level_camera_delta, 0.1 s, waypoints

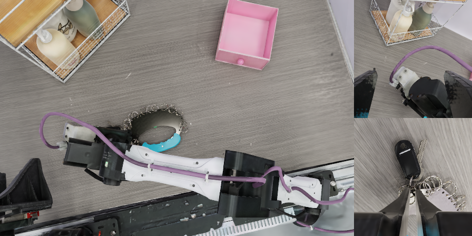R -152 719 77, -27 86 44, 26 -37 89, 10. L -273 436 -21, -25 14 96, 85 -44 29, 85. Camera 745, 1 99 17, 100 -1 0

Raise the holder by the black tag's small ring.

R498505504500502500490 L500500500
